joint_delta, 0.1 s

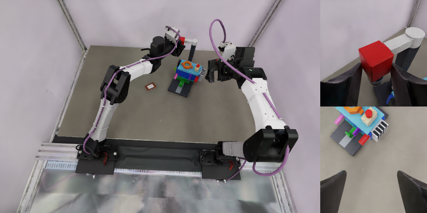R joints 2 72 70 -38 -14 -10, 350 -258 241, 72 27 -64, 33 -94 -3, 86. L joints -32 138 112 28 11 -1, 582 -94 219, 73 -68 2, -68 -73 2, 48. Camera -192 -1 869, 49 1 -87, 4 -100 2

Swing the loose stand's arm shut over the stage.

R500500500500500500501 L495470487465524514498
